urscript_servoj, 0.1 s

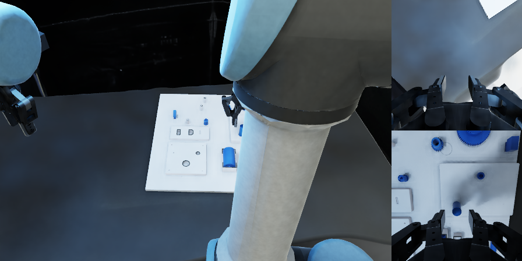R joints -195 -79 123 -134 -90 -4, 481 -239 81, 0 -1 -100, -19 -98 1, 37. L joints -205 -117 117 -90 -89 18, 328 247 311, 0 2 -100, -69 -72 -2, 36. Camera -124 0 723, 67 -11 -73, -16 -99 0
servoj([-3.3989, -1.3871, 2.1479, -2.3341, -1.5770, -0.0669]) # right
rq_move(143) # right
servoj([-3.5782, -2.0415, 2.0416, -1.5658, -1.5524, 0.3212]) # left
rq_move(147) # left

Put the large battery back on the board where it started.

servoj([-3.3983, -1.3963, 2.1403, -2.3227, -1.5766, -0.0663]) # right
rq_move(144) # right
rq_move(148) # left
